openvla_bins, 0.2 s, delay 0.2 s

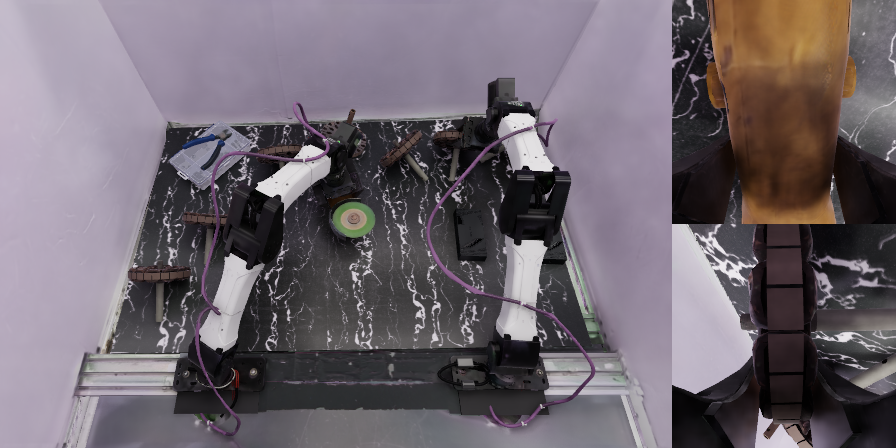R 336 -234 1122, -5 2 100, -15 99 -3, 30. L 11 -66 1103, 4 21 98, 94 -34 4, 65. Camera 951, -3 -51 -86

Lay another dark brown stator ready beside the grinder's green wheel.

126 113 115 142 127 129 0 128 128 128 128 128 128 70
